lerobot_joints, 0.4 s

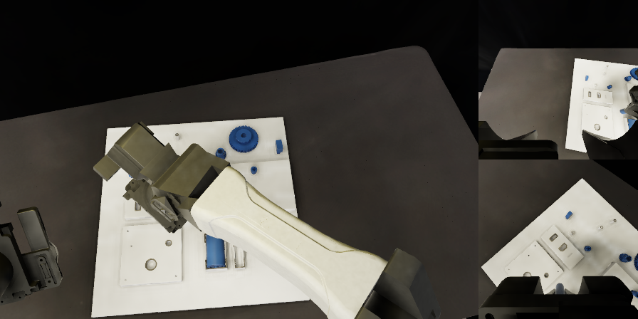R joints 38 125 115 -54 0 1, 386 51 105, 35 27 -90, 61 -80 0, 13. L joints 0 73 71 -42 0 1, 336 252 210, 71 1 -70, -1 -100 -2, 74. Camera 146 -1 754, 44 -11 -89, -25 -97 -1
{"right_j1.pos": 38.0, "right_j2.pos": 124.5, "right_j3.pos": 114.8, "right_j4.pos": -54.2, "right_j5.pos": 0.2, "right_j6.pos": 0.6, "right_grip.pos": 18, "left_j1.pos": 0.3, "left_j2.pos": 73.5, "left_j3.pos": 71.3, "left_j4.pos": -42.3, "left_j5.pos": -0.2, "left_j6.pos": 1.0, "left_grip.pos": 100}

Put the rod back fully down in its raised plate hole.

{"right_j1.pos": 29.9, "right_j2.pos": 121.1, "right_j3.pos": 111.9, "right_j4.pos": -57.4, "right_j5.pos": 0.1, "right_j6.pos": 0.8, "right_grip.pos": 0, "left_j1.pos": 0.3, "left_j2.pos": 73.5, "left_j3.pos": 71.3, "left_j4.pos": -42.3, "left_j5.pos": -0.2, "left_j6.pos": 1.0, "left_grip.pos": 100}
